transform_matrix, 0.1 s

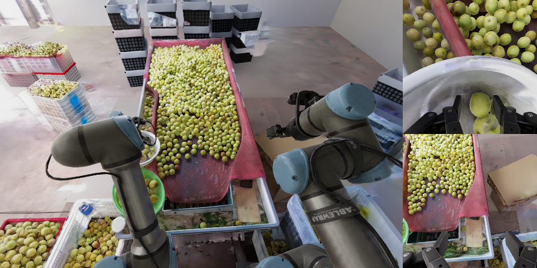R 377 -304 583, 49 2 -87, -1 -100 -3, 88. L 710 314 137, 24 -28 -93, -33 -92 20, 52. Camera -81 -9 1083, 68 -2 -73, 0 -100 2
right matrix: 0.870 -0.006 0.494 0.377 -0.019 -1.000 0.021 -0.304 0.493 -0.027 -0.869 0.583; gripper: 0.088
left matrix: 0.913 -0.327 0.243 0.710 -0.256 -0.924 -0.284 0.314 0.318 0.198 -0.927 0.137; gripper: 0.052

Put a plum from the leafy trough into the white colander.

left matrix: 0.912 -0.328 0.245 0.702 -0.256 -0.924 -0.283 0.324 0.320 0.196 -0.927 0.174
